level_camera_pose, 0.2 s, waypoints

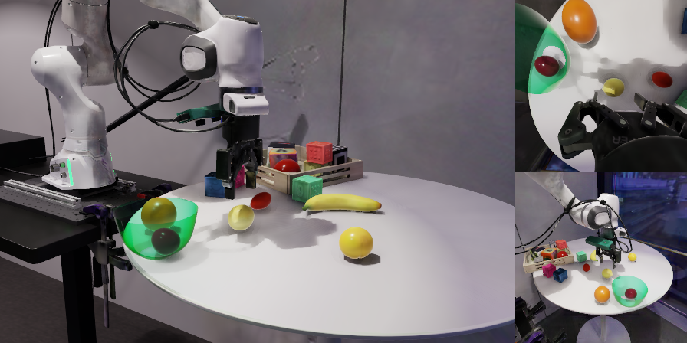R -34 294 972, -1 100 0, 47 0 89, 83. Camera 375, 0 25 97, 100 0 0
R491573493499600500547500589083

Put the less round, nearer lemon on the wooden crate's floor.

R492577493499600500559500581083
